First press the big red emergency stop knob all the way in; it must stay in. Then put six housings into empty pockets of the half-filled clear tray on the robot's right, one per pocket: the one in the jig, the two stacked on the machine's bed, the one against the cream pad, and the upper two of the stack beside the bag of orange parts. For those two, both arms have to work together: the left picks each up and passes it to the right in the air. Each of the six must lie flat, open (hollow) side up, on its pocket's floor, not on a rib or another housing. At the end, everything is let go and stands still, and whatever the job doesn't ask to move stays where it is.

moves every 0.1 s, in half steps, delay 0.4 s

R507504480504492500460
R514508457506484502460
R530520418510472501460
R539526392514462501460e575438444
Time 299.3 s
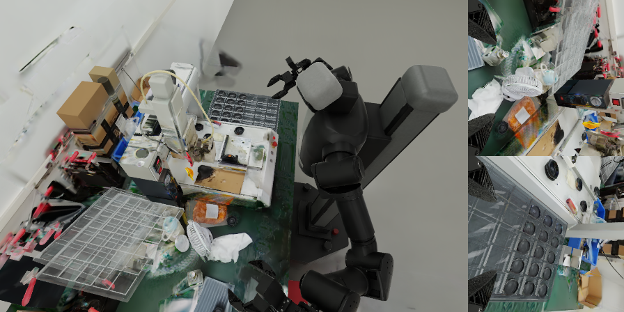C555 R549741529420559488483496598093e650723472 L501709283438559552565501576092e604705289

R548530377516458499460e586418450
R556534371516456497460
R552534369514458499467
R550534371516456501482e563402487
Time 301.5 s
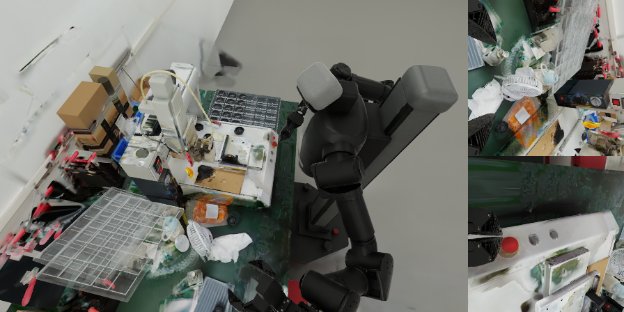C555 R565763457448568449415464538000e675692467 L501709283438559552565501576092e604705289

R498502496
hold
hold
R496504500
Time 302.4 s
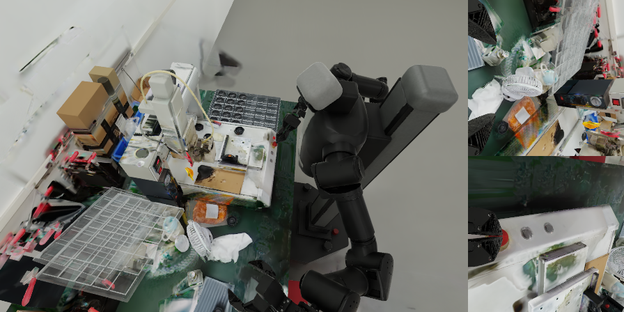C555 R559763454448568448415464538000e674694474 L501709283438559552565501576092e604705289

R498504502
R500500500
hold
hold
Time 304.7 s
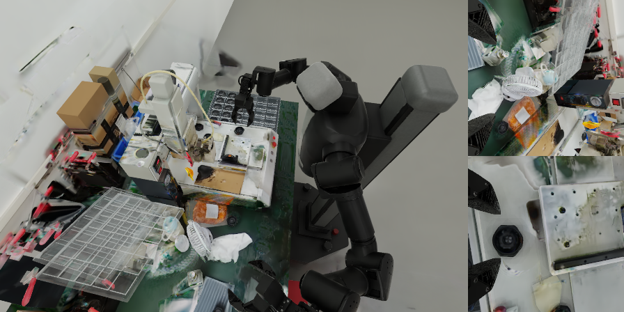C555 R510751475490596473406500533063e588701524 L501709283438559552565501576092e604705289

R498510496
R498522492
R499534488
R499536488e496502498
R501532490e494498500
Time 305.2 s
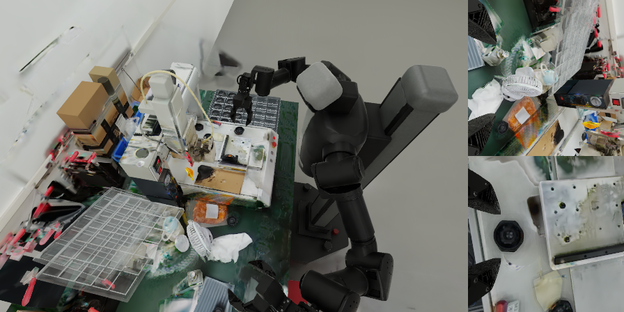C555 R509751475490596474406499533063e586700524 L501709283438559552565501576092e604705289

R500524496
R500514498500500498477
R502508498500498498477
R502502498500498498482
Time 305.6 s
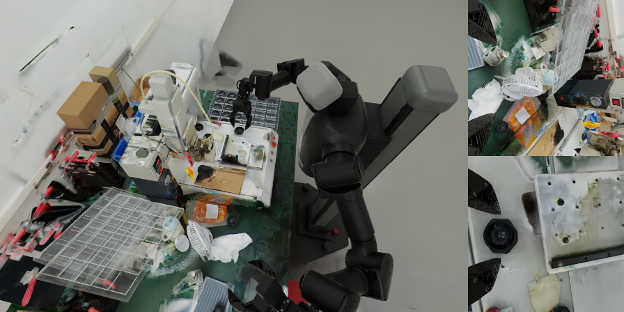C555 R508757473490596474406499533063e586701523 L501709283438559552565501576092e604705289

R500500500500500498490
R500502500500500500490
R500502500500500500489
hold
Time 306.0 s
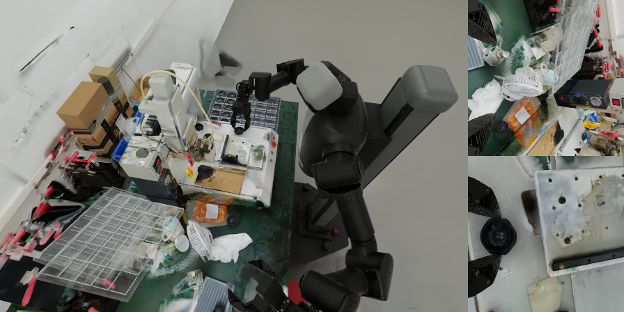C555 R508759472491596474405500533052e585701522 L501709283438559552565501576092e604705289

hold
R502482504
R502462508
R506456534500490502490
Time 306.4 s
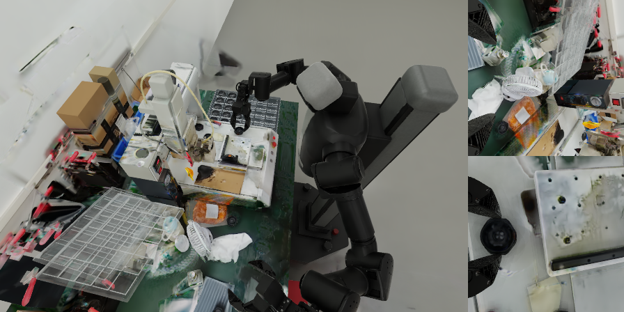C555 R508759472491596474405500533052e585701523 L501709283438559552565501576092e604705289

R513462555500482502490
R527486591502472502490
R535504608502460502490e572432544
R538530618504460500490e560438533
R536546614504460500490
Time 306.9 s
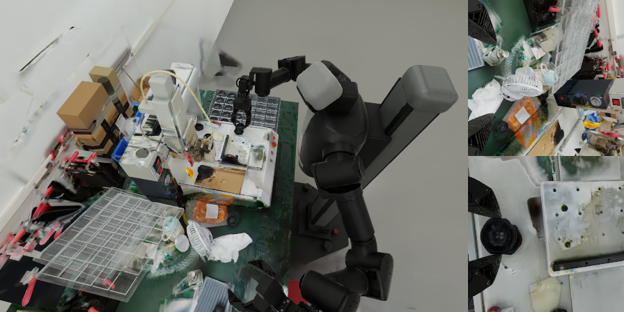C555 R509754474492596473404500528052e586698524 L501709283438559552565501576092e604705289

R537564598504462498490
R533572590504464498490
R523558563502474498490
R514540541500486498490
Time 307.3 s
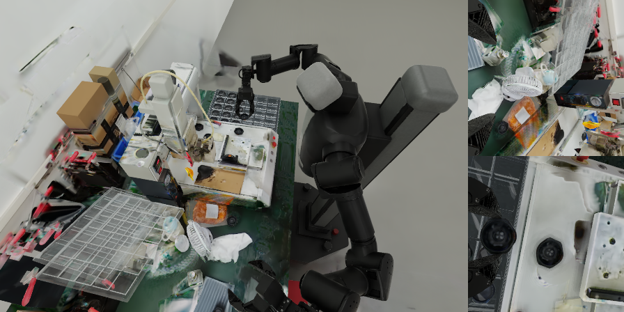C555 R515754493498596473400498500052e599686532 L501709283438559552565501576092e604705289

R505518518500492500490
R500504506
R496498500
R496498500
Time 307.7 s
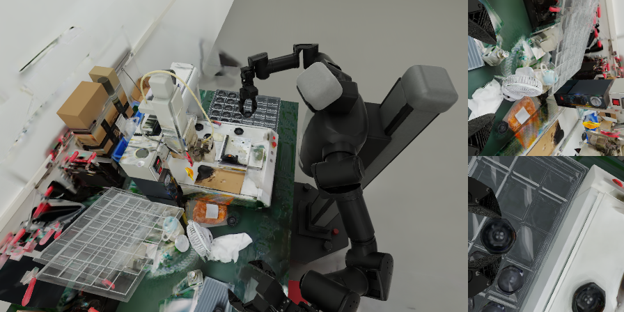C555 R522767510506597476404500474052e601686533 L501709283438559552565501576092e604705289

hold
hold
hold
hold
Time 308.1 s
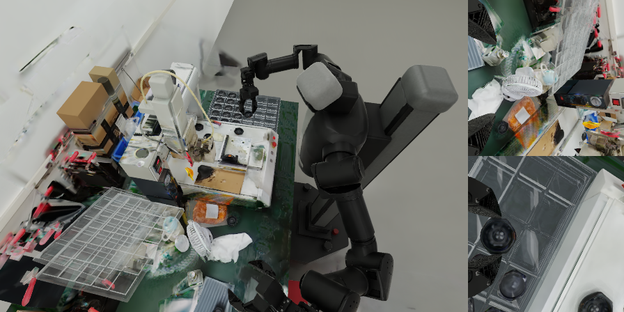C555 R523769513507597476405500470052e600687532 L501709283438559552565501576092e604705289

R502510498504500502490
R502522498508500502490
R506526498506500500490
R504526496
R502516498500500500514
R502508500
hold
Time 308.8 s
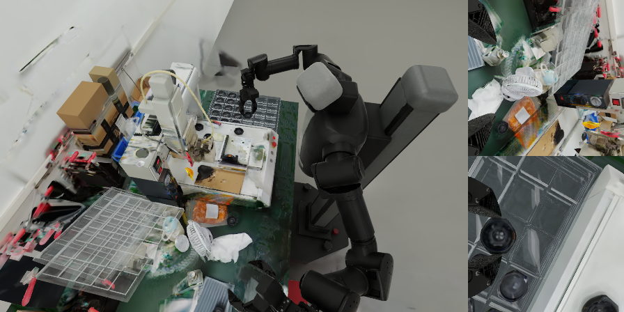C555 R522772513506598479405500470052e600687532 L501709283438559552565501576092e604705289

R500502500500502500495
R500502500500502500492
R502502500500500500493
hold
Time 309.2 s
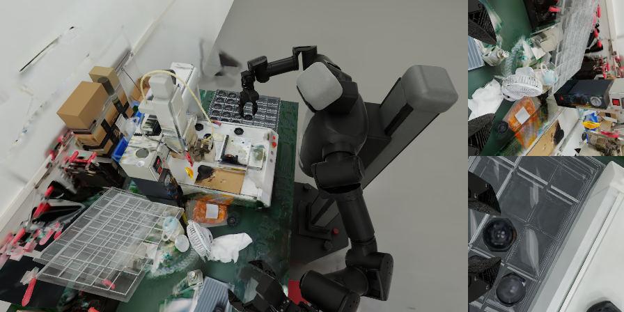C555 R523774513506598480405500470060e600688532 L501709283438559552565501576092e604705289

hold
hold
hold
R498476498
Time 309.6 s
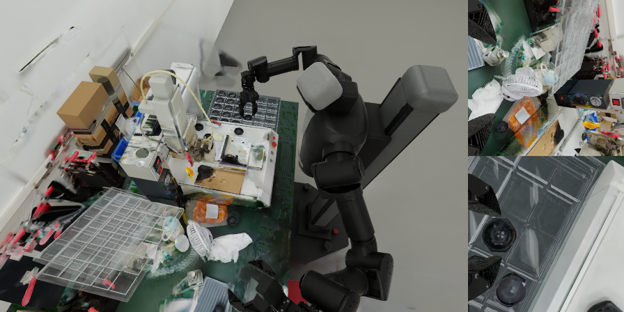C555 R523774513506598480404500470056e600688532 L501709283438559552565501576092e604705289

R498452496
R482428467498516502508
R471418435496532500508
R463422404494538500507
R456430390494540502500
R456454374492538504500
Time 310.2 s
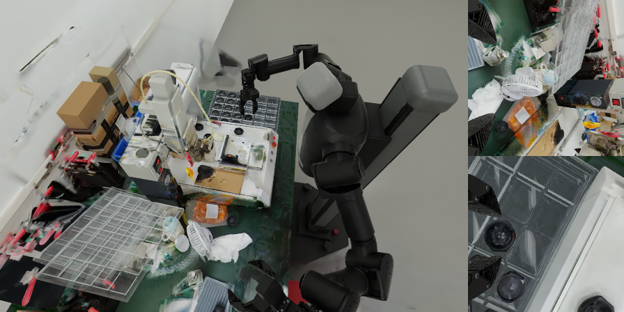C555 R523770512507598480405500470056e601687532 L501709283438559552565501576092e604705289

R452474372494538504500
R467492396494526500500
R476494423494514500500
R488498467498508500500
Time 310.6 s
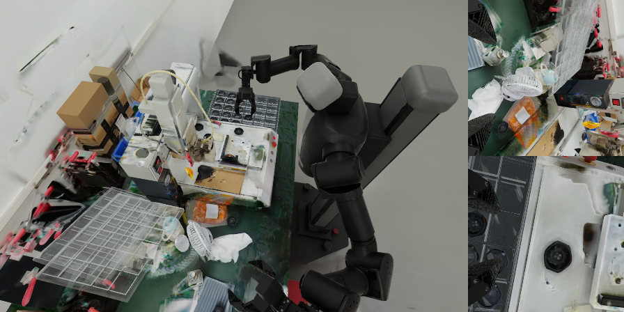C555 R515755493499597476400500504063e597688531 L501709283438559552565501576092e604705289

R495498486
hold
hold
hold
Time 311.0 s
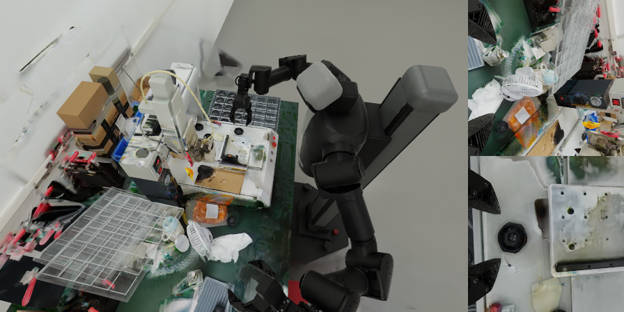C555 R509753476494596473403500522063e587697525 L501709283438559552565501576092e604705289

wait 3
R498512496500508500500
R496524494500514500500
R499532488500514500500
R499534488500512500500
R499534486
R500532490
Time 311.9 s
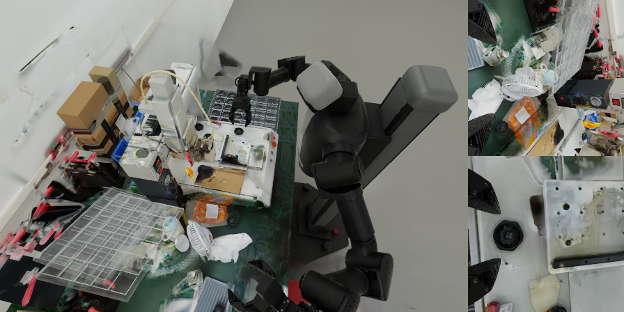C555 R508754475492596474404500527063e586699524 L501709283438559552565501576092e604705289

R500518496500500500477e500498500
R502506498500500500477e500492504
R500500502500500500482
R500500500500498500489
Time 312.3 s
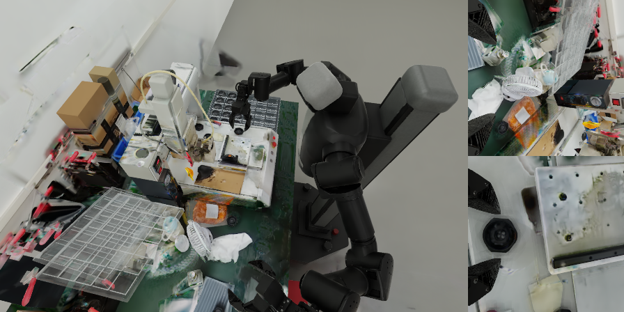C555 R507760473490596474406500533063e585702522 L501709283438559552565501576092e604705289

R500500502500498500489
R500500502500500500489
hold
hold
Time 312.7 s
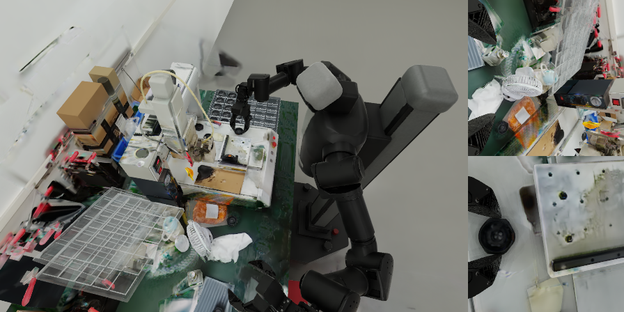C555 R507762472491596474406500533052e585702522 L501709283438559552565501576092e604705289

hold
R502478504
R504458510
R520452533500488502490
R541462552500476502490
R568482581502464500490
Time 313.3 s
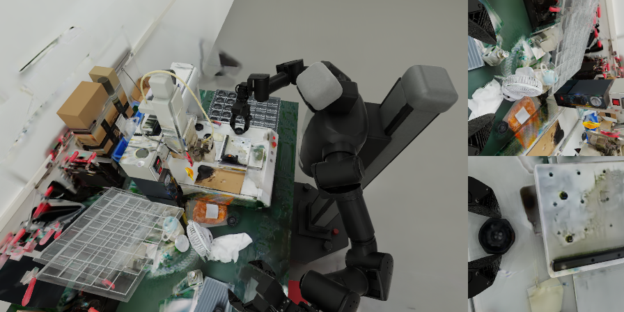C555 R508762473491596474406500533052e586701523 L501709283438559552565501576092e604705289

R585496594502456500490
R587520604502456498490
R585540600502456498490
R581562590502458496490
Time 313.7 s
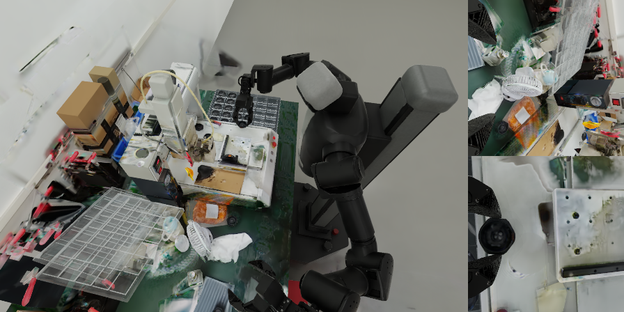C555 R514754480494596472402500519052e593693528 L501709283438559552565501576092e604705289

R576574582502458496490
R557564559502470496490
R540546542502482496490
R517522517500492500490
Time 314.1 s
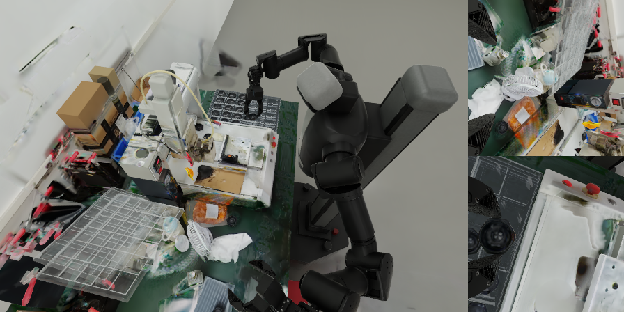C555 R528757496501596471401498488052e608675535 L501709283438559552565501576092e604705289

R508510506
hold
hold
hold
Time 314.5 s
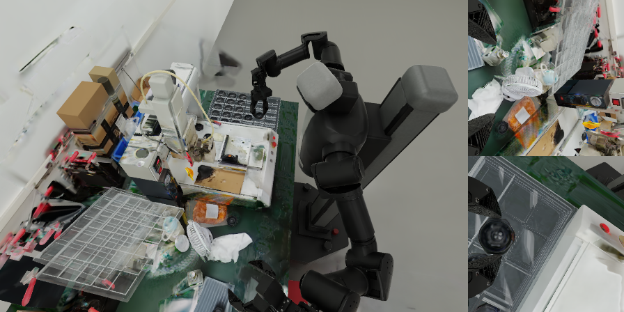C555 R539768508509596474406500465052e611673536 L501709283438559552565501576092e604705289

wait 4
R500512498
R500524498502500500490
R500528498
R500524500
R498514502500500500514
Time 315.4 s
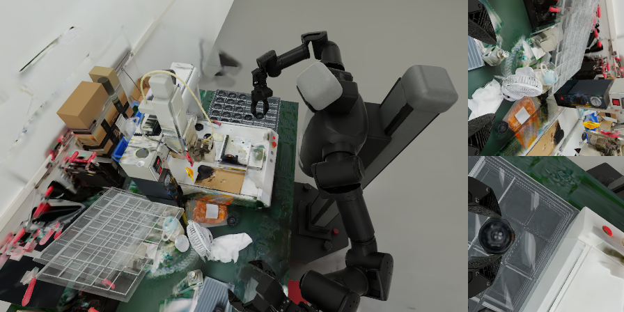C555 R540770509509596474407500464052e611673536 L501709283438559552565501576092e604705289

R500506500
hold
R498500502502500500495
R498500502502500500492
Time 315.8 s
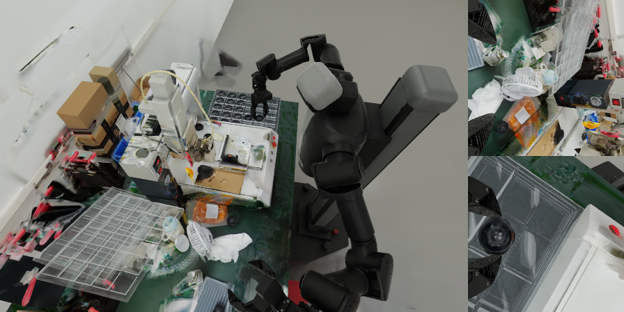C555 R540774509510596475407500464053e610676535 L501709283438559552565501576092e604705289

R498500500500500500493
hold
hold
hold
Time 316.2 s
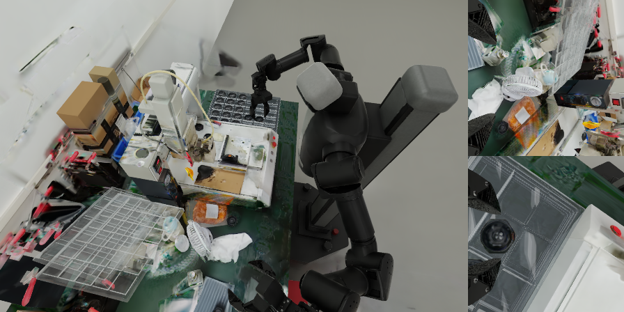C555 R540775509510596475407500464061e610676535 L501709283438559552565501576092e604705289

hold
R500478500
R498456498
R477434473489500513460
R459422446477498523460
R450420428471498527467
